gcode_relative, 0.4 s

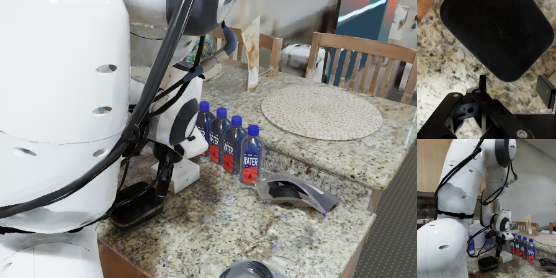R 411 240 73, -7 21 -98, 80 59 7, 63. Camera -96 -276 659, 69 50 -52, 59 -81 0

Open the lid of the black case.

G91 G1 X-14.1 Y-13.6 Z-3.0 A9.9 B6.1 C-10.7 S52.1
